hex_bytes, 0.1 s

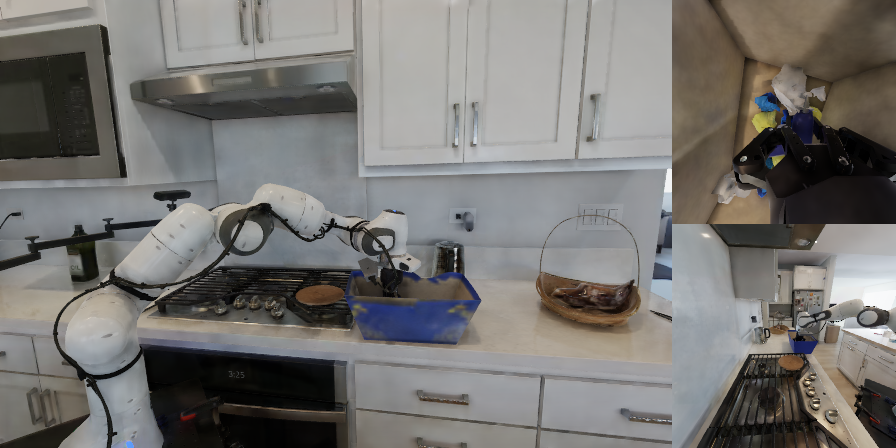R 165 475 1022, -4 100 8, -9 -8 99, 36. Camera 519, 0 17 99, 100 3 0

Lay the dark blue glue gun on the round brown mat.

7F680372880C7F8800FF9
